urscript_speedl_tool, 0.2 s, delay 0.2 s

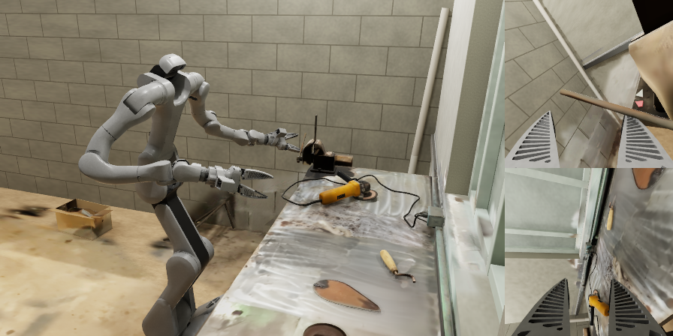R 56 657 1591, 95 26 17, -25 96 -9, 73. L 293 799 2638, 88 23 41, 22 57 -79, 120. Camera 911, 0 34 94, 100 0 0

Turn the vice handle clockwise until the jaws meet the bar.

speedl(in_tool([0.000, 0.000, 0.000, 0.00, 0.00, 0.00]), a=5) # right
rq_move(96) # right
speedl(in_tool([0.126, 0.046, -0.064, -0.48, 0.13, 0.12]), a=5) # left
rq_move(1) # left
